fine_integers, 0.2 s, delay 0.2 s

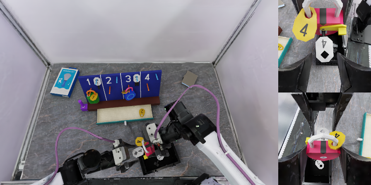R 156 -66 233, -28 82 -50, 95 30 -4, 66. L 137 -17 180, 27 -94 -21, -96 -29 5, 54. Camera 56 -23 877, 47 -2 -88, -2 -100 1
15577,-6559,23271,-13053,-17380,-7077,6597,13671,-1734,17992,16102,-11470,12506,5385

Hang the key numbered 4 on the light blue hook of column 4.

15577,-6559,23271,-13053,-17380,-7077,2457,13939,-2299,20025,15611,-11270,12975,5390
